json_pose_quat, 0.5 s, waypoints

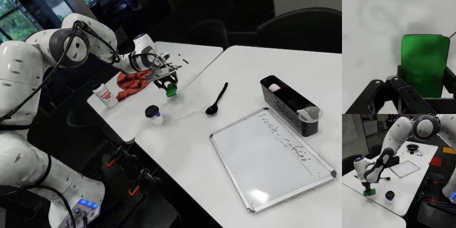R 654 234 77, 3 -1 -100, -66 75 -3, 57. Camera 215 -632 684, 29 73 -62, 66 -62 -42
{"arm": {"position": [0.654, 0.234, 0.077], "rotation": [0.012, -0.352, 0.936, -0.011], "gripper": 0.057}}

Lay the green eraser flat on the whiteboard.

{"arm": {"position": [0.646, 0.234, 0.086], "rotation": [0.000, -0.349, 0.937, 0.002], "gripper": 0.046}}
